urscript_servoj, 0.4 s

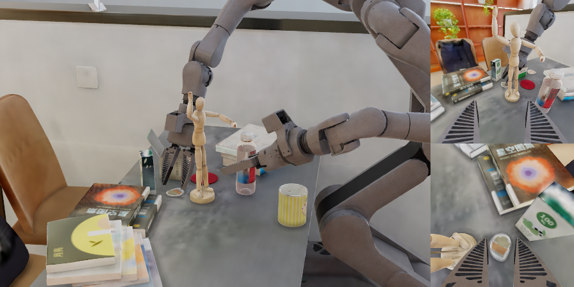R joints 52 6 -147 -67 120 -20 12, 570 124 35, 19 39 -90, 90 -45 0, 58. L joints 103 34 -49 -131 -32 26 -54, 373 315 185, 66 -56 -50, -64 -77 1, 99. Camera 363 1788 845, 5 -92 -38, -100 -5 0
servoj([0.9053, 0.0961, -2.5616, -1.1722, 2.0928, -0.3432, 0.2099]) # right
rq_move(133) # right
servoj([1.8012, 0.5865, -0.8574, -2.2873, -0.5634, 0.4600, -0.9363]) # left
rq_move(44) # left

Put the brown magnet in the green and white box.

servoj([0.8680, 0.1428, -2.4940, -1.0777, 2.1241, -0.4952, 0.1531]) # right
rq_move(129) # right
rq_move(43) # left
